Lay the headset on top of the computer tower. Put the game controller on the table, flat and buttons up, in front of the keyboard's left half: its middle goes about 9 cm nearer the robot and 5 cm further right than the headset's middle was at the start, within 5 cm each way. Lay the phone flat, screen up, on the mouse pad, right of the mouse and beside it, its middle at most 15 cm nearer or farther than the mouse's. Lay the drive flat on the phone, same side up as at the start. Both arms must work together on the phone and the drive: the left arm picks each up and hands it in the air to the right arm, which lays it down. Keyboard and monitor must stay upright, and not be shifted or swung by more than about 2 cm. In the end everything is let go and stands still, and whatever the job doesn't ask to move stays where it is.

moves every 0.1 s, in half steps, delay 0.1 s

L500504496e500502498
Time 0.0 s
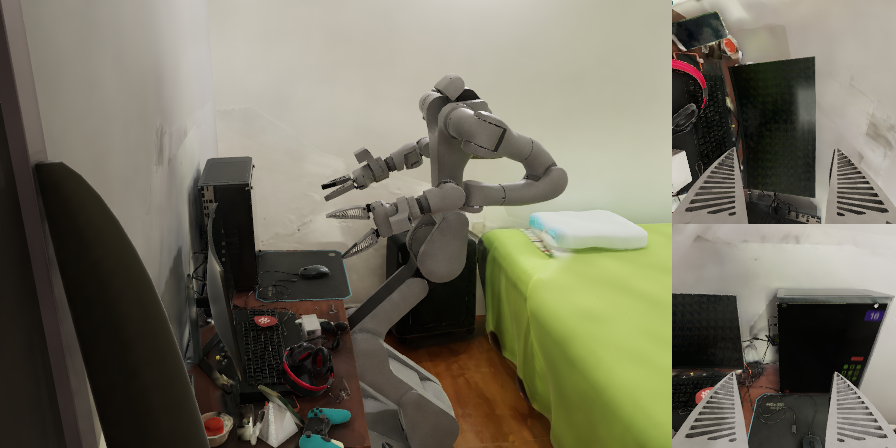C521 R486664761408539493490493599119e651621768 L497655632406533488467406499119e661624662

L498518486494498499500e496508496
L495536473486498497500e493516489
L492554459480498496500e488524483
L490566445474496495500e484530476
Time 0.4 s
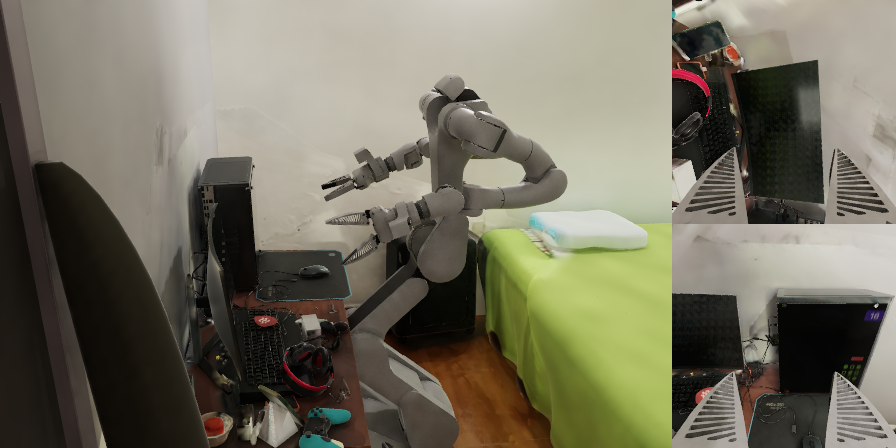C521 R486664761408539493490493599119e651621768 L496660628407534485465406504119e660626661

L489574434468496495500e479536472
L485578430462500496500e475540469
L482582424458502496500e470544465
L478580423454504493500e464548460
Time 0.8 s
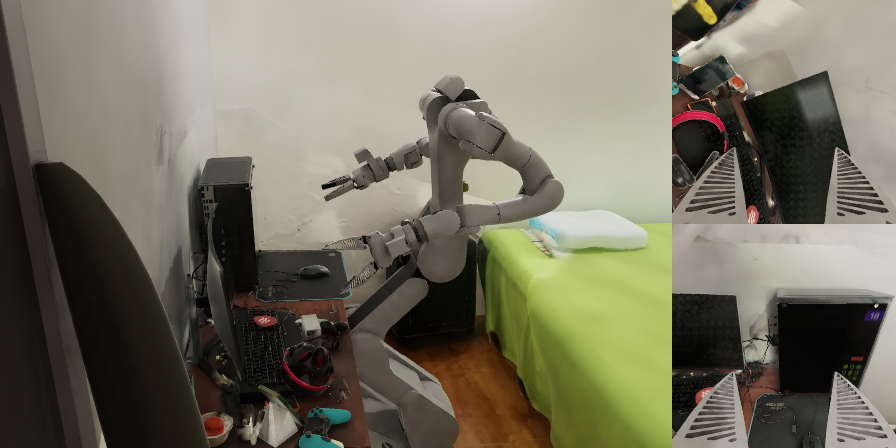C521 R486664761408539493490493599119e651621768 L494676615409532475461412526119e656632656

L474576425451508493500e460548458
L468572428449512492500e457548455
L465572434447516492500e451546454
L462570442447520490500e449544454
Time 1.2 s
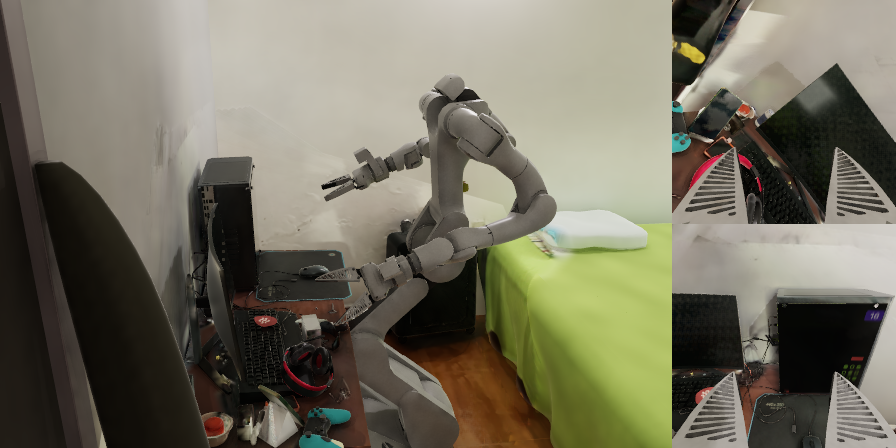C521 R486664761408539493490493599119e651621768 L490692600409528470459430558119e648641648

L461570450449522488500e447540454
L462570458451524489500e447536454
L466570464453526487500e446532456
L469572469458528483500e446528458
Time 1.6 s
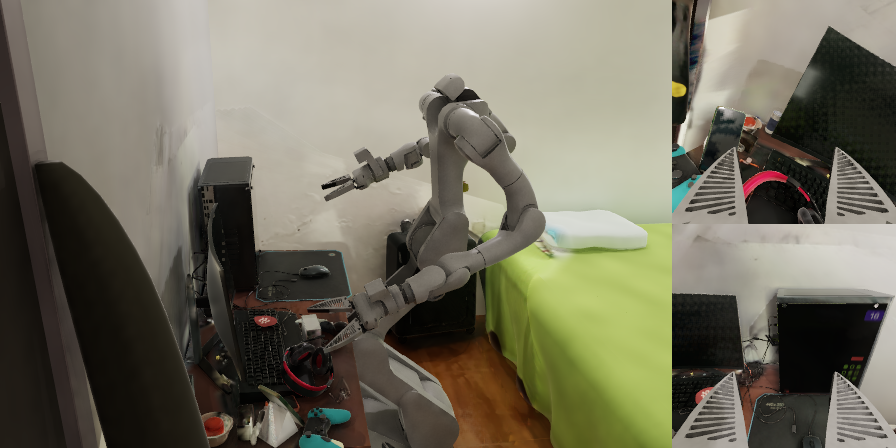C521 R486664761408539493490493599119e651621768 L484708592407527476467460585119e639648639

L475572473464526484500e448522460
L480570478467524484500e452518465
L486566480472524483500e457514469
L490556483477520485500e463512474
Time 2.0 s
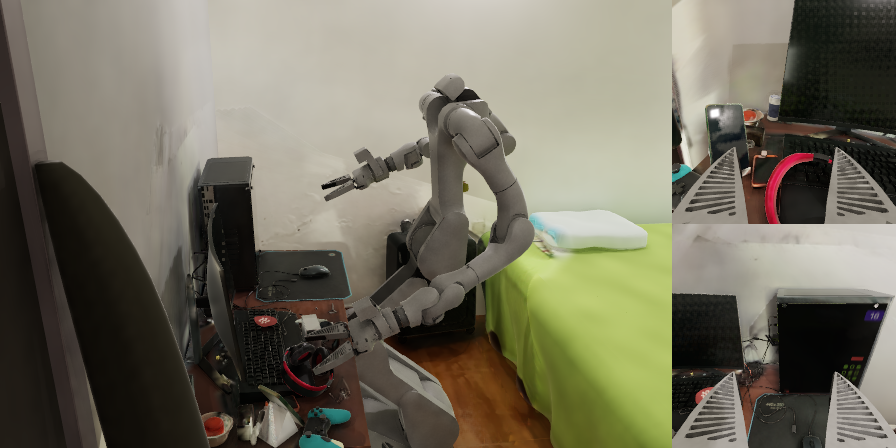C521 R486664761408539493490493599119e651621768 L481725588407534486481487597119e629653632

L494546485483516488500e468508478
L497534490487512491500e478506484
L497518492492506495500e487502489
L496504496e492502495
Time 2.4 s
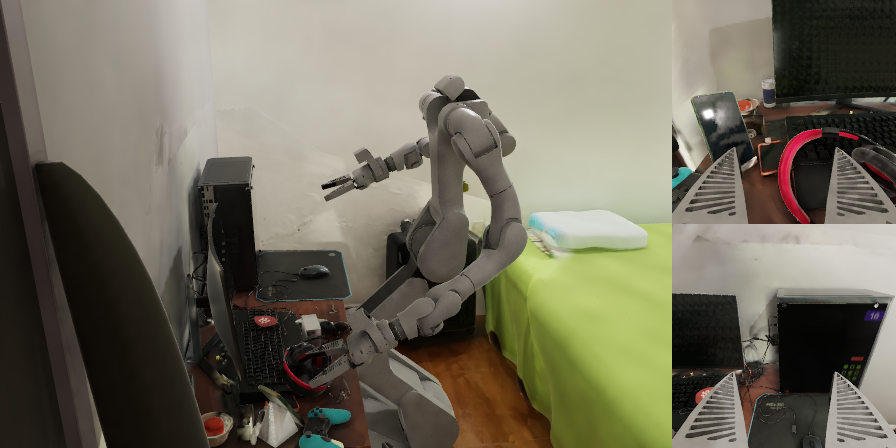C521 R486664761408539493490493599119e651621768 L480734586409540492490499600119e624654628

hold
hold
hold
hold
L494510497500502500470
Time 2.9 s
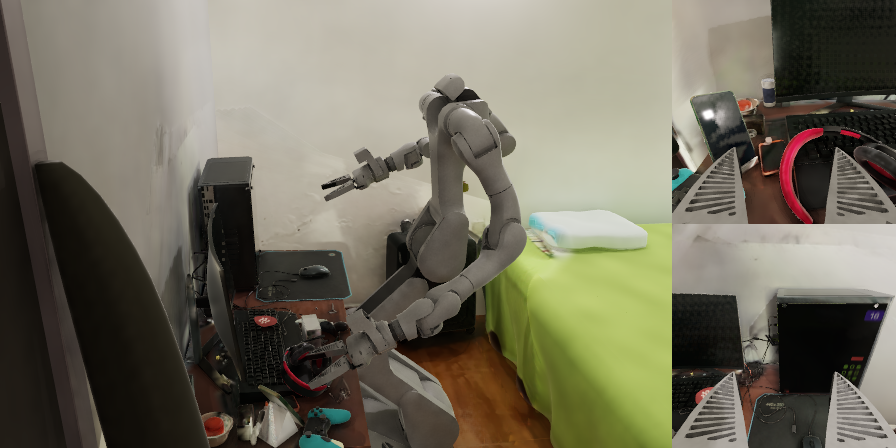C521 R486664761408539493490493599119e651621768 L480734585409540492491499600119e623654627

L490520497500502500470
L488528495500502500460
L486530499500502500474
L484534498500500500487
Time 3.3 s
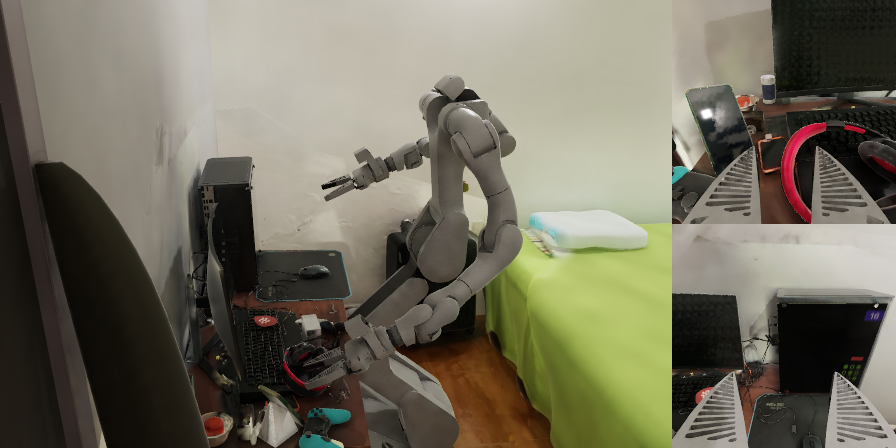C521 R486664761408539493490493599119e651621768 L479739585409540493492499600065e620655626

L482538498
L480542498
L478542498
L484524498498500500460
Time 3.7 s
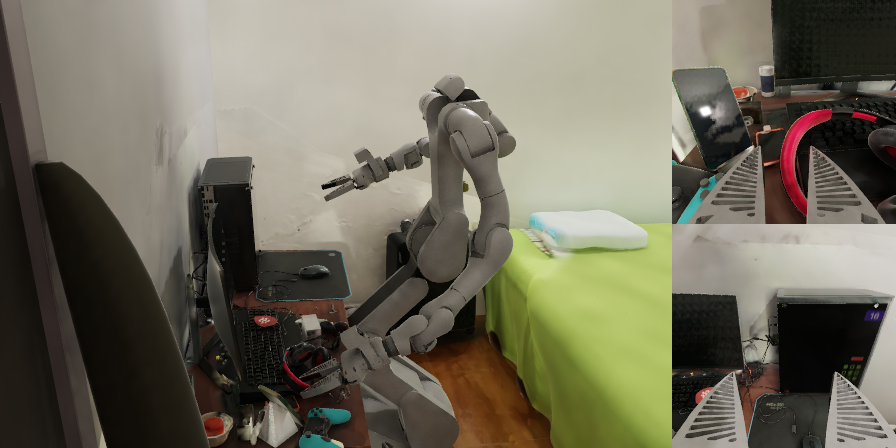C521 R486664761408539493490493599119e651621768 L476747585409541493492499600059e613657624

L492506497498500500460
L498500498500500500460
L500500500500500500484
L500500500500500500487
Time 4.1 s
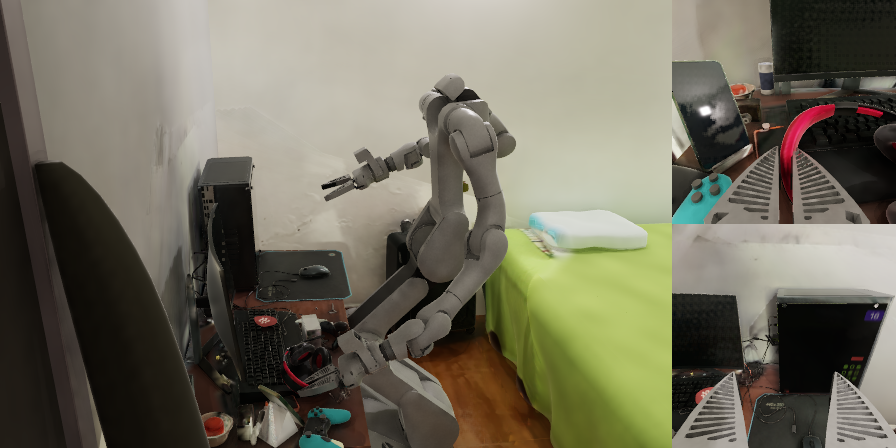C521 R486664761408539493490493599119e651621768 L475749584409541493492499600014e610657624

L500500498500500500488
L500500498500500500488
L500500500500500500488
L516468504500510500490
L531436507500520500490
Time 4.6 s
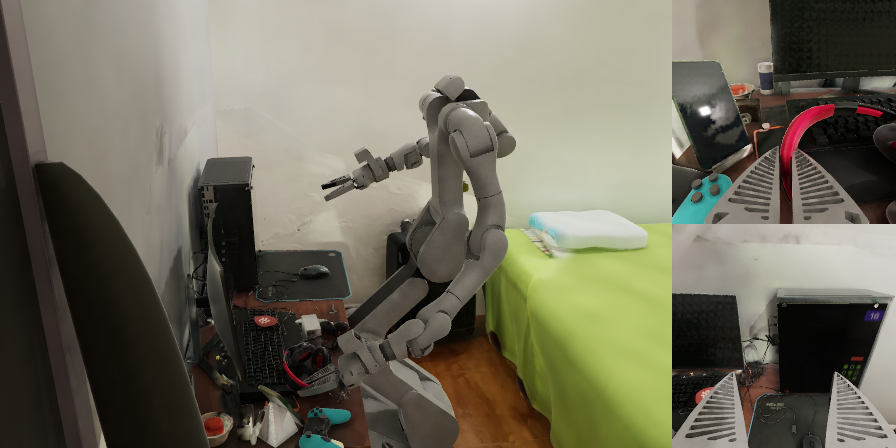C521 R486664761408539493490493599119e651621768 L475748585409541494493499600012e611657623

L545424509500526500490
L549426509500526500491
L540424522500526500491
L529422533500524500491
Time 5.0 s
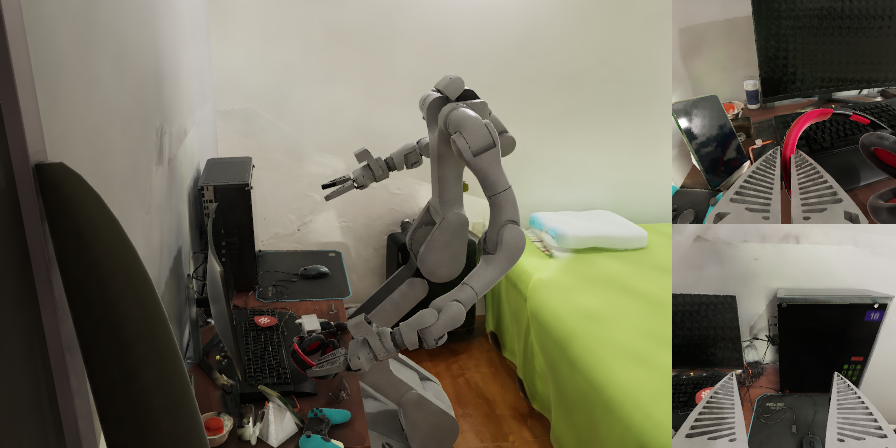C521 R486664761408539493490493599119e651621768 L482732587409540510510499599010e621651618

L513418550500524500491
L502416561500524502491
L494412570502524502491
L490410575502522502491
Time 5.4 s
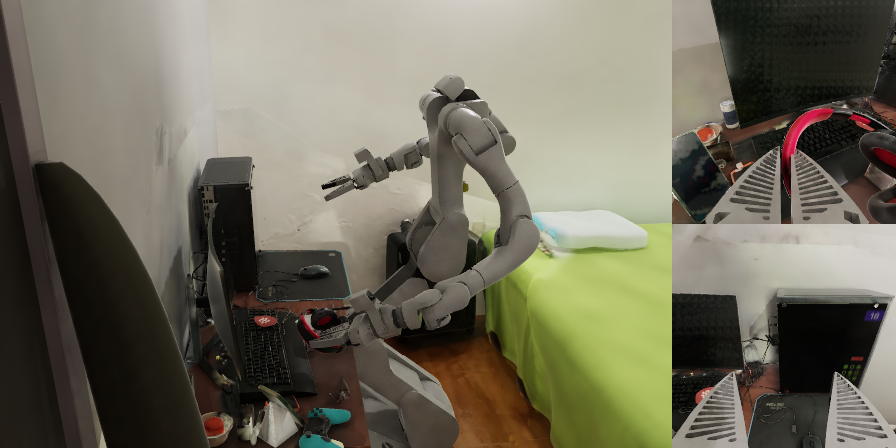C521 R486664761408539493490493599119e651621768 L483715597411538525526499596010e627646614

L488410577502522502491
L488410577504524502491
L485414579502524504491
L481416580502524504491
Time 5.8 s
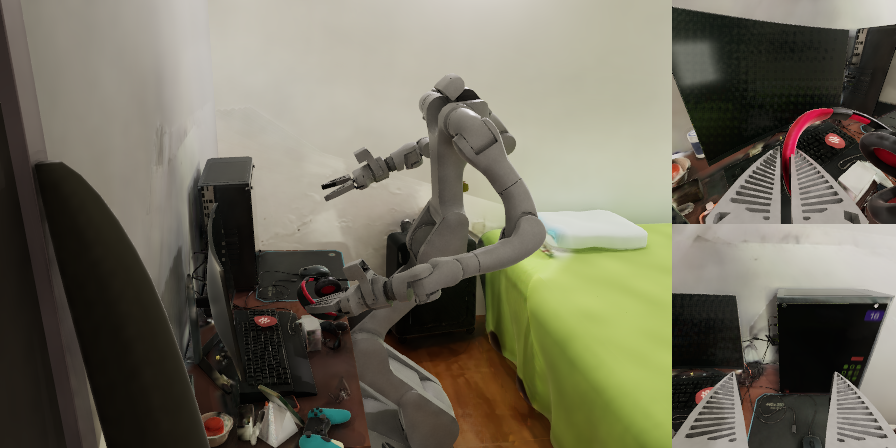C521 R486664761408539493490493599119e651621768 L480697613415536539541498591010e629642610

L474422588504524504491
L468424591502526504491
L464426593502526504491
L462426592502526504491
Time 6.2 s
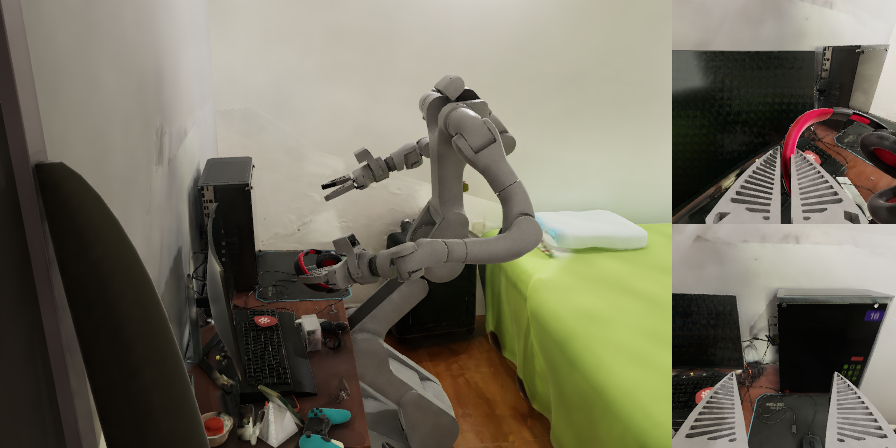C521 R486664761408539493490493599119e651621768 L475683630422534553556498583010e623641605

L462426592504526504491
L462424592503524506491
L460424590501524506491
L460422592501526506491
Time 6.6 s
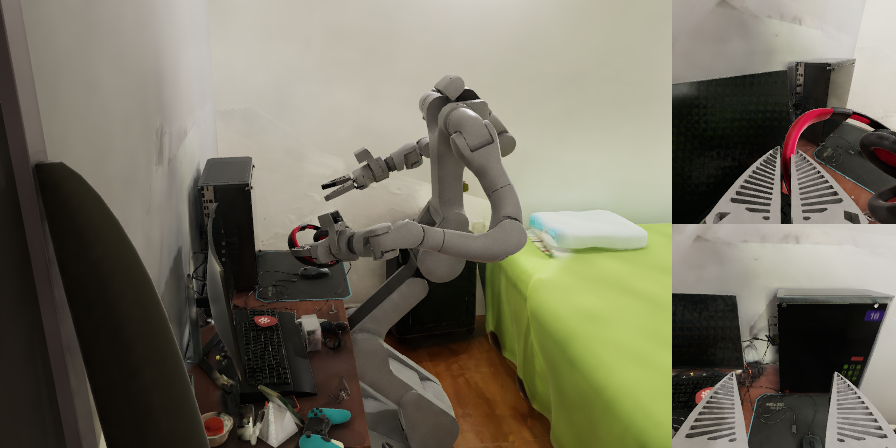C521 R486664761408539493490493599119e651621768 L468670648431531566569498573010e611641599

L460422588501526506491
L461422586501524506491
L475448550502514504491
L489474513
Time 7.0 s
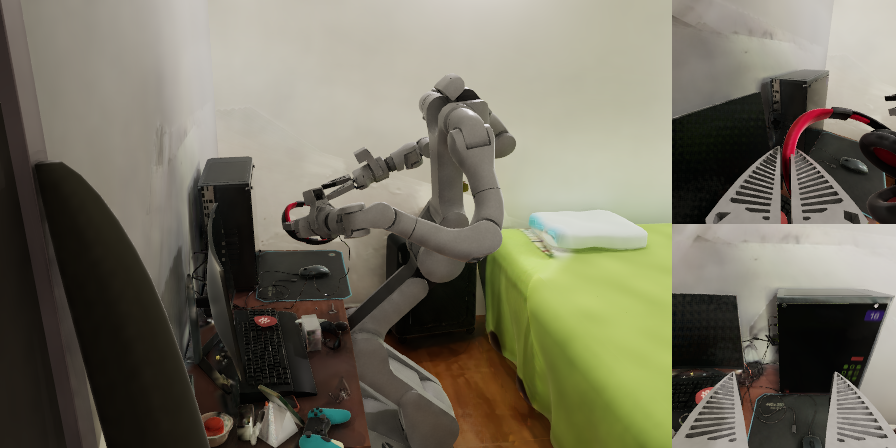C521 R486664761408539493490493599119e651621768 L462657666442528577580500560010e595640595

L500496502
L504498504
L504498504
L504498504
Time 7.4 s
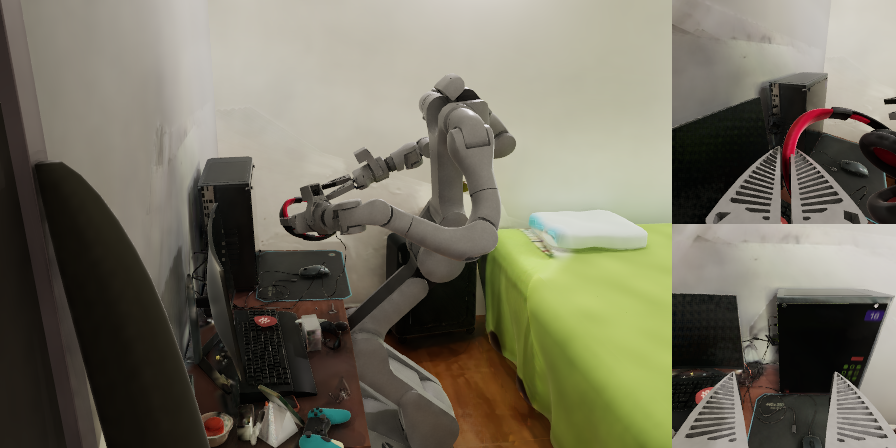C521 R486664761408539493490493599119e651621768 L460655666443527577580500560010e593640595

L502498502
hold
hold
hold
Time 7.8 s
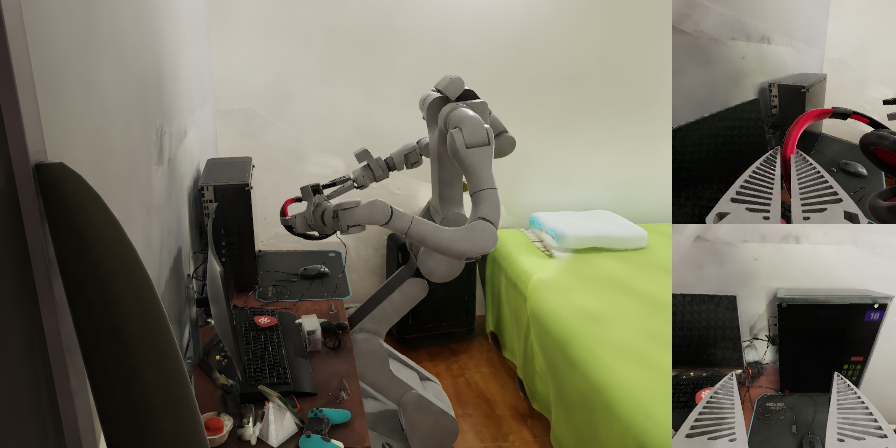C521 R486664761408539493490493599119e651621768 L461655667443527577580500559009e592640595

hold
L494498501502498500491e496502502
L474492503508494501491e485506506
L443482504516490500492e468514513
L413470507522484498492e448520520
L388460512528480499492e433522529
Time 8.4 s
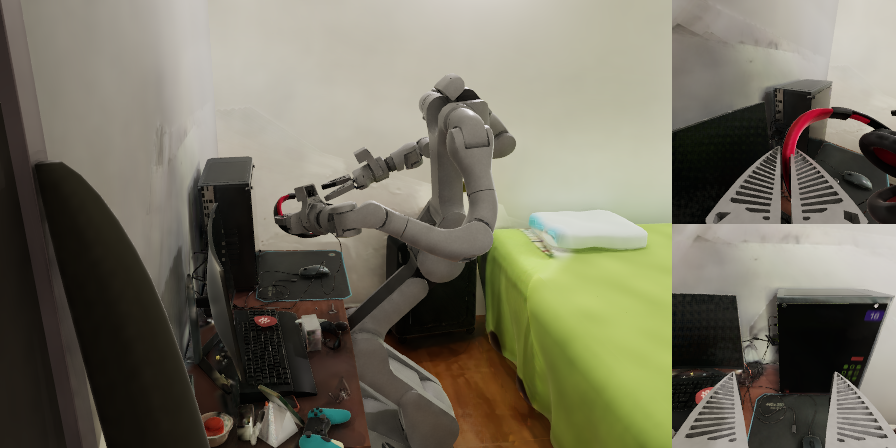C521 R486664761408539493490493599119e651621768 L454653668440522577578494563009e588642597

L371454522534480498492e416522537
L357450535537480494492e401516544
L347446554537480490492e386508552
L347446580538482486492e373494559
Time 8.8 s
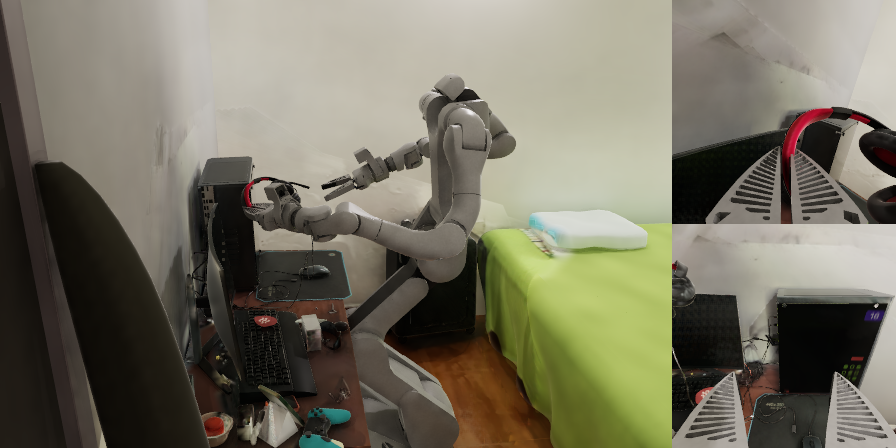C521 R486664761408539493490493599119e651621768 L428647675430508571568475569009e571645604

L352446607534486482492e366478566
L363446632526492479492e360458571
L380446658519496476492e359438577
L402448679509500475492e364420584
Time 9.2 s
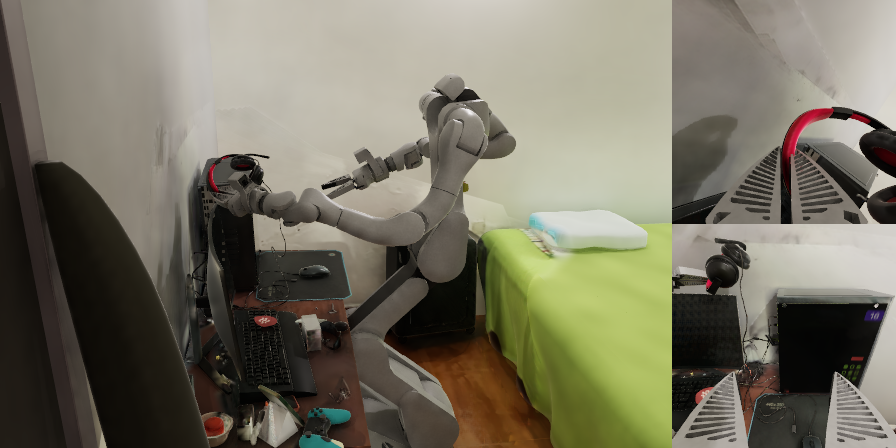C521 R486664761408539493490493599119e651621768 L401640698425505566555450567009e546640617

L428452683499502476492e376402587
L452456684490502477492e390388589
L474462666480502478492e408376589
L491468640472500481492e426372589
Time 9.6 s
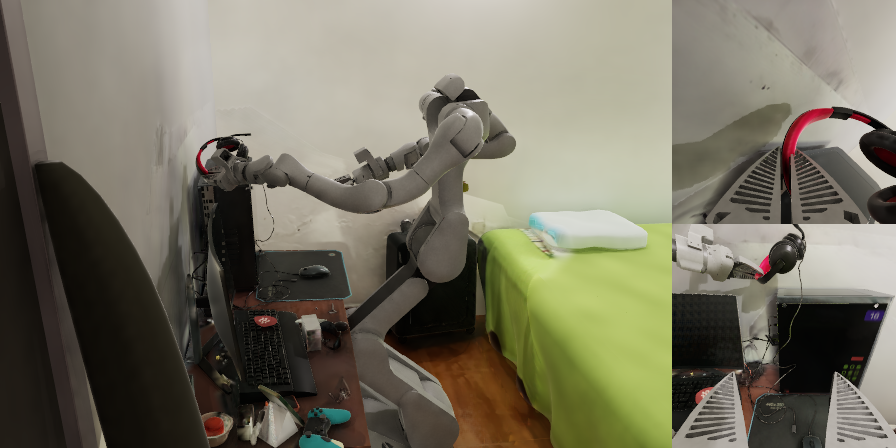C521 R486664761408539493490493599119e651621768 L388637734428522566545443569009e523621634

L502472613467498486492e445372585
L507476583465496490492e463376581
L507474549464494494492e478384574
L507472527466492498492e491398565
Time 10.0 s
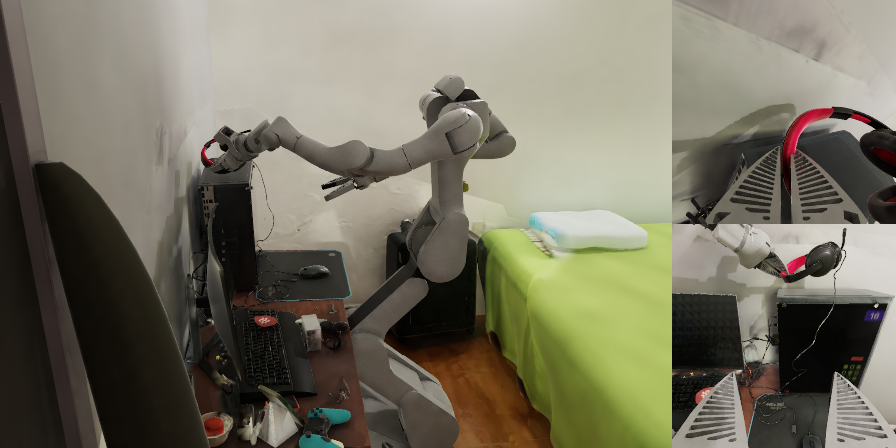C521 R486664761408539493490493599119e651621768 L389637754431545556537456582009e512598650

L505472509470490501492e500414556
L500472496474490503492e505430547
L497472490479492504492e506448535
L497478494490496503492e506468521
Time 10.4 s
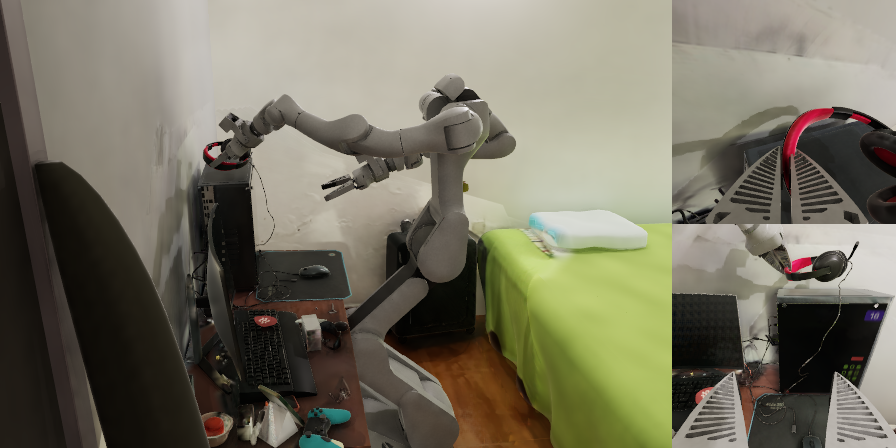C521 R486664761408539493490493599119e651621768 L390634755428556541531473591009e512582661

L500490500e503488508
L498496498
L496498498
L498498498
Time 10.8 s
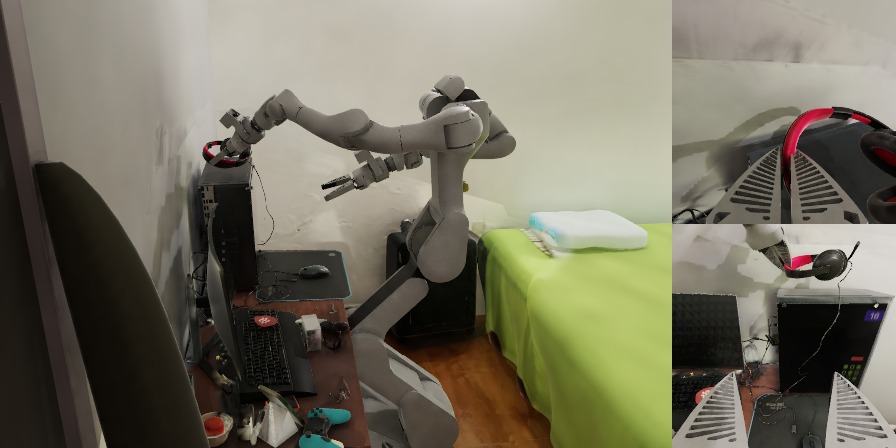C521 R486664761408539493490493599119e651621768 L391632754427557539531476592009e512579662

hold
hold
hold
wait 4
L496514502
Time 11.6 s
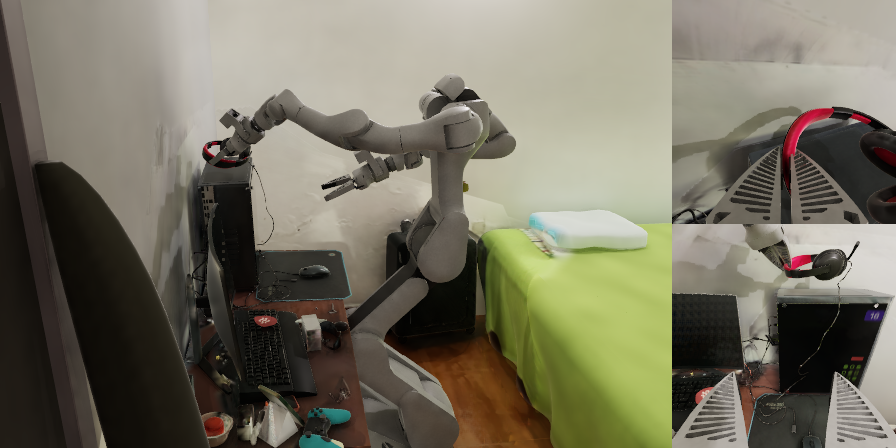C521 R486664761408539493490493599119e651621768 L391632754427557539531476592009e512579662

L496528504
L497540506502500498492
L497542508
L497542506
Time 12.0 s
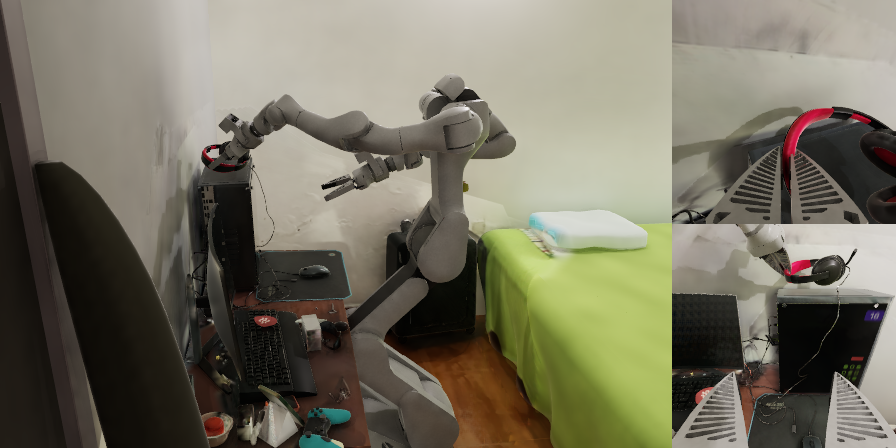C521 R486664761408539493490493599119e651621768 L389637754427556539530476592009e512581663

L499540508502500498492
L501524506
L502510504
L502502504500502500540
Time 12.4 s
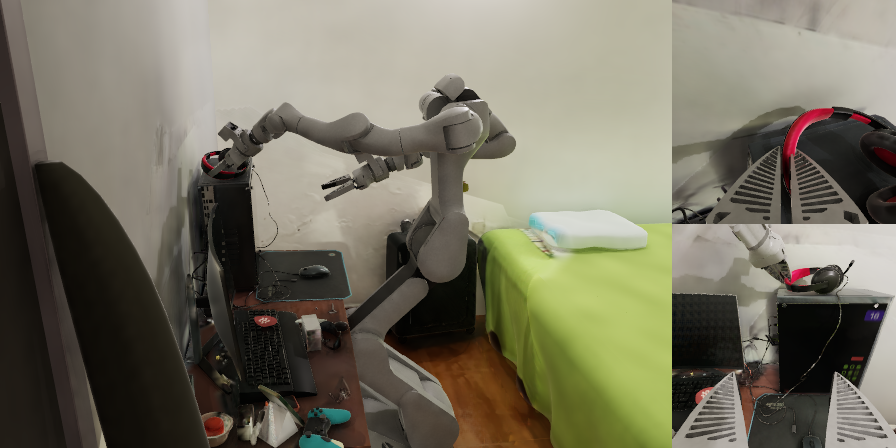C521 R486664761408539493490493599119e651621768 L389643755427556539530474592009e513582665

L502502504500502500540
L502500502500502500532
L500500500498500500508
hold
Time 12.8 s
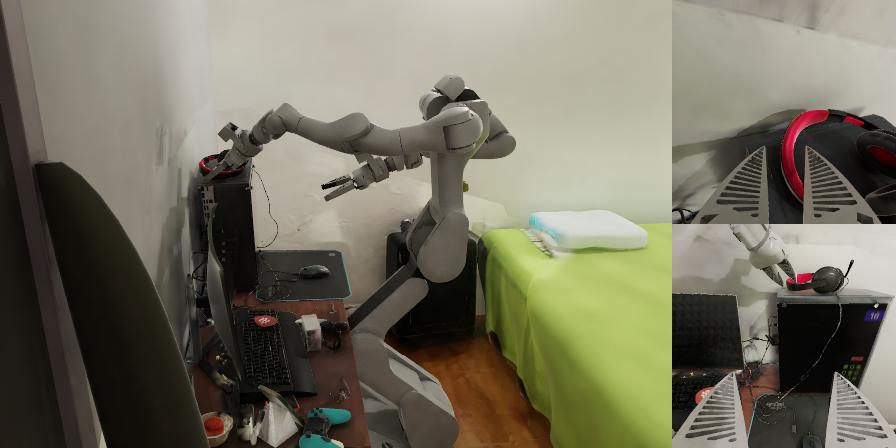C521 R486664761408539493490493599119e651621768 L389643755428556540530474592048e513582665

hold
hold
hold
L519480490500500500512
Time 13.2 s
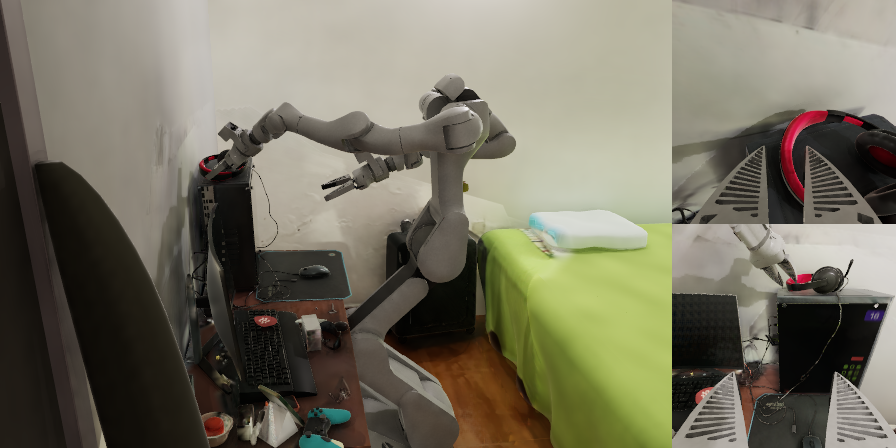C521 R486664761408539493490493599119e651621768 L389643756428556540530474592048e513582665

L538458480500500500512
L547458473502500500517
L547462473500500498512e495530437
L530482485500500498507e498506466
